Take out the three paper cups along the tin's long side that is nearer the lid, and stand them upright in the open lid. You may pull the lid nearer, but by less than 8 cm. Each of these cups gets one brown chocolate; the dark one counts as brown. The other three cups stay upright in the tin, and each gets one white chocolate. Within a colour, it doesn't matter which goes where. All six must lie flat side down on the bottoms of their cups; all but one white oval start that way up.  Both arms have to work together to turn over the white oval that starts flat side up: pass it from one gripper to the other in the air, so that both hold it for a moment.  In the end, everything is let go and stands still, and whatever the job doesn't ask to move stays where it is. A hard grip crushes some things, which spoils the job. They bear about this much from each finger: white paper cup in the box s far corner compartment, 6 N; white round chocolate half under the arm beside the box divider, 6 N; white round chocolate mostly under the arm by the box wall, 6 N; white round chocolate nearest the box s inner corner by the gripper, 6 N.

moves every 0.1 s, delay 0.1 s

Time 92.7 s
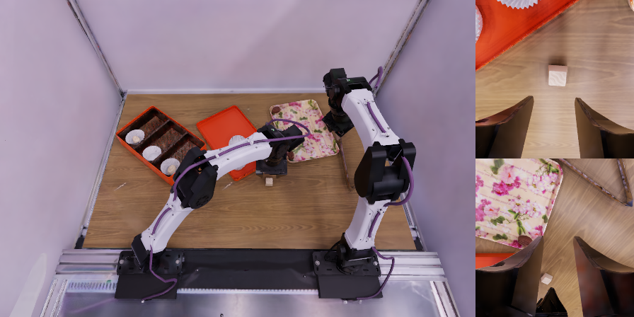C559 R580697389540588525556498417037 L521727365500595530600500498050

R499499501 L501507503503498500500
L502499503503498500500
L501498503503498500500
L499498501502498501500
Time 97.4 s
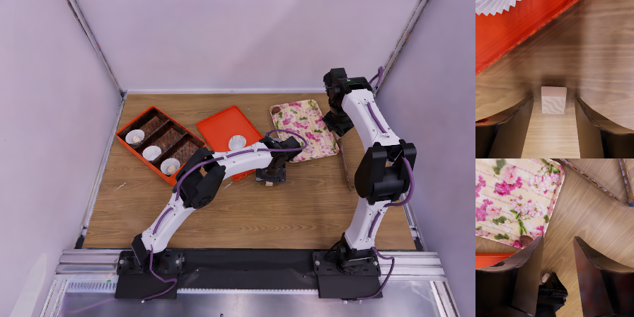C559 R580697389540588526556499417037 L522739365501595532600500495050

L499498501
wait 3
L500499500500499500469
L500499500500499500469
L500499500501500500477
L500499500501499500494
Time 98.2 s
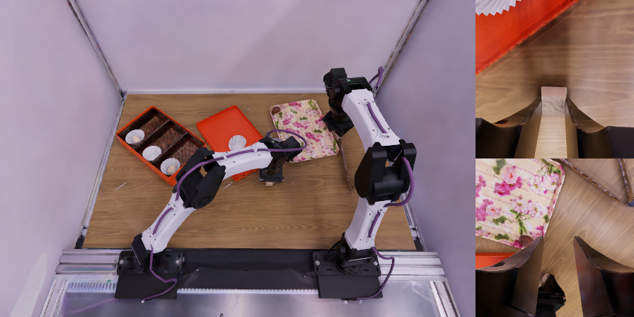C559 R580697389540588526556499417037 L522739365501595532600500495026

L500499500500499500494
L499499501500499500494
L499493501500499500504
L499486500
R494504502500500500518 L500472499
R487508503500500501518 L500457499
R471518506499500502513 L498436502501502499500
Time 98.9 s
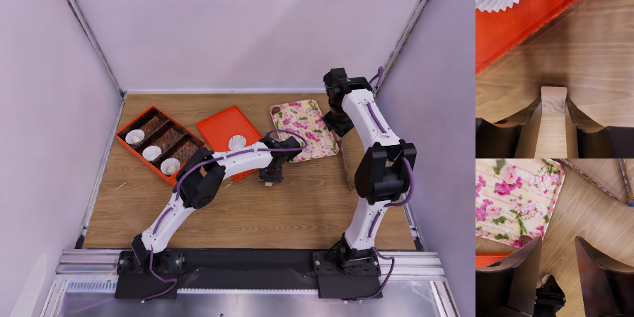C559 R580697389540588526556499417047 L521737365500595531600502495026

R457527509498499504500 L496421504502504498500
R441539513496499505500 L471425508502508499500
R434546516495500507500 L447432511502513499500
R438548517496501507500 L423452517501516499500
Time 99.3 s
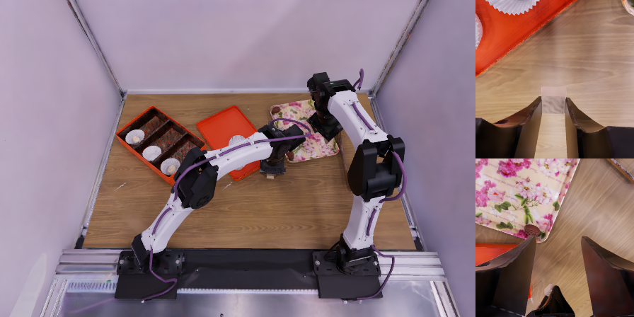C559 R567704390537590525559498420054 L520722366501595532600501492026

R445545519498502508500 L412472523501517500500
R462540516500503507500 L418487527502520498500
R474538515501503507500 L426495528502522497500
R485530512502503505500 L431495528503524496500
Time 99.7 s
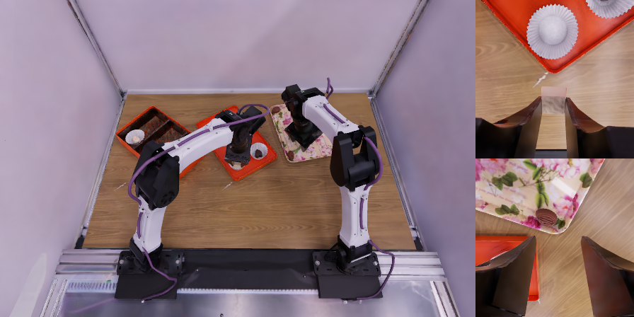C559 R552719393532593520561496421054 L490714371501596528598504482026

R490528508501502503500 L431492529505525495500
R494521503 L430490529506526495500
R495516502 L429490529506526495500
R496511500 L429491529506526496500
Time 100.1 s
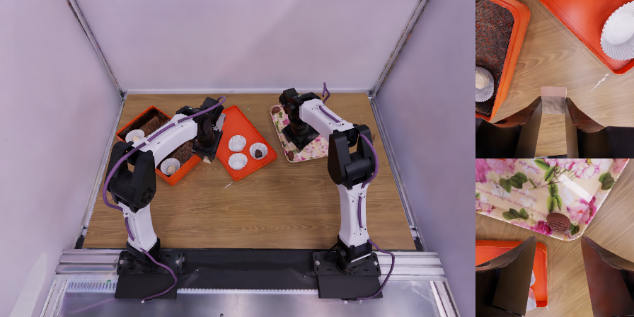C559 R550725395529593522560500420054 L464715379506596526595503468026

R497509499 L428493528505527496500
R497509498 L427494526504527497500
R497510498 L427494526504528497500
R498509498 L431494525504527497500
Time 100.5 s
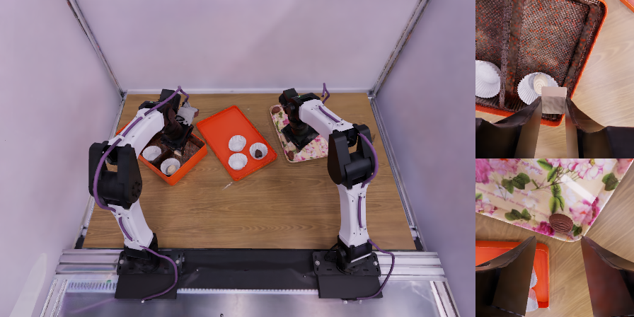C559 R550725396529593522559501420054 L438715386512596526589502454026

R499507498 L435495527503527497500
R500502499 L448502523503524497500
L458507519502522497500
L478512512502517497500
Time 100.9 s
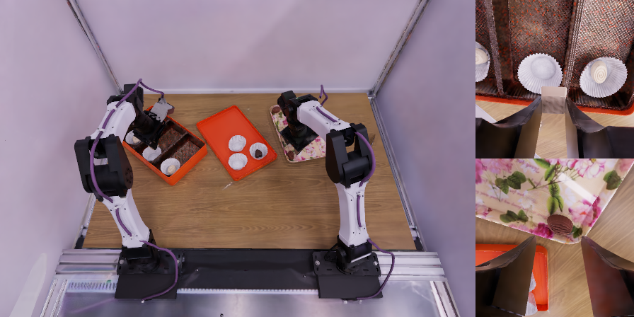C559 R549728395529594520559499419054 L415716393516596524580502440026

L491513509502513496500
L502507508503509496500
L506502508504507496500
L506502508503505496500
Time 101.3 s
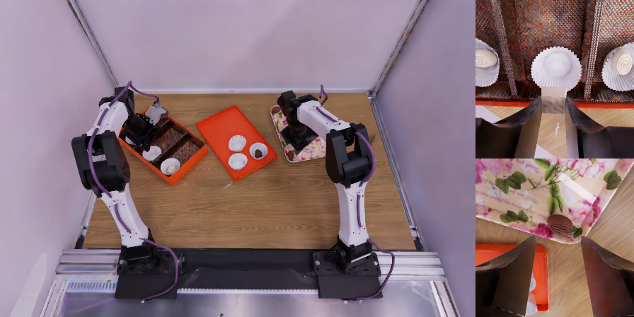C559 R549728395529594520559499419054 L409719394518596522574501433026

L506502507503504496500
L506502506502503496500
L507502506502503496500
L506502505502502496500
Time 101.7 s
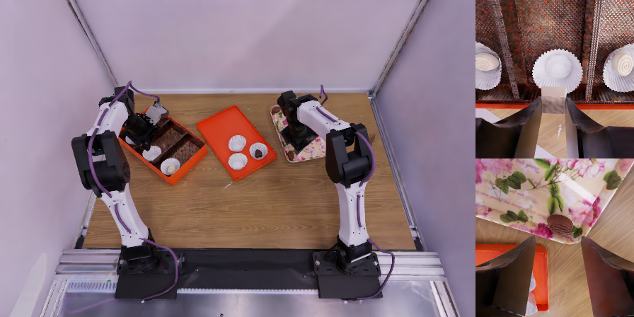C559 R549728395529594520559499419054 L410719395519596523573502431026

L504501504501501497500
L502500503
hold
hold
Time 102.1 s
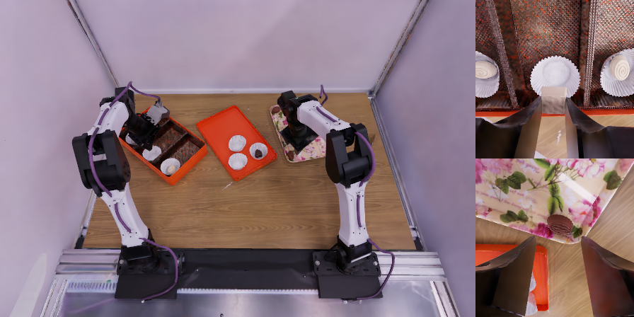C559 R549728395529594520559499419054 L411720396522595523572500430026

L499498501
L499498501
L499498501
L499498501
L499498501
L499498501
L499498501
L499498501
L499498501
L499498501
L499498501
hold
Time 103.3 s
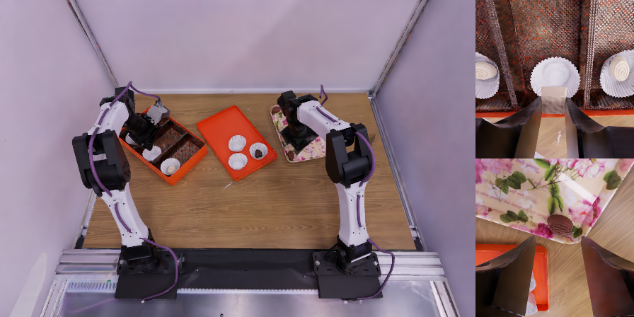C559 R549728395529594520559499419054 L411720396523595523572500430026

hold
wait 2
R499504498 L500507500
R498509496 L501514501
R497514496 L501524501
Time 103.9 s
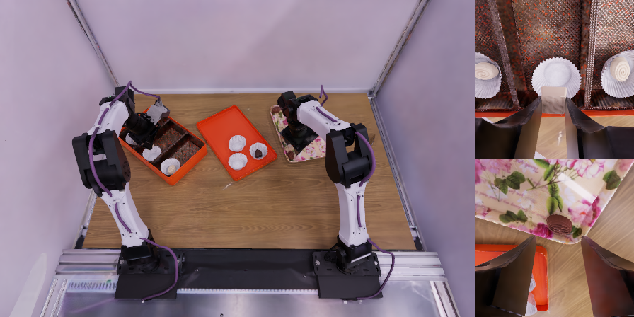C559 R549728395529594519559498419054 L411720397523594524572500430026

R495516501 L501533501
R494515506504501501500 L501539498
R495514509505501502500 L501540496
R496513508504501501500 L500535496
